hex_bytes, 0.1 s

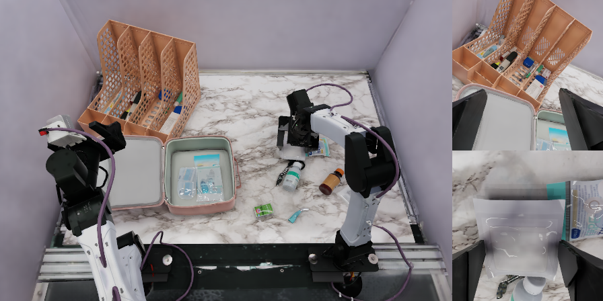R 245 934 557, 5 95 32, 99 -1 -12, 83. L -315 657 436, -13 6 99, 91 -40 14, 89. Camera 968, 1 87 50, 100 -1 0

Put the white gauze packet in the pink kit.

800800800800800800250800800800800800800000
